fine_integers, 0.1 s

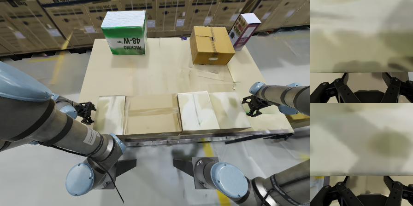R 407 -673 106, -2 32 -95, 100 5 0, 88. L 357 443 98, 2 -32 -95, -100 -5 0, 87. Camera 82 -1 905, 44 0 -90, 0 -100 0
40745,-67321,10610,-19829,-20953,-3319,8760,35727,44288,9808,21000,-19948,3515,8741

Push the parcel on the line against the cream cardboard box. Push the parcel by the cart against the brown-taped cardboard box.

40745,-66883,10708,-19778,-20965,-3358,8760,35725,43785,9747,20970,-19901,3572,8735
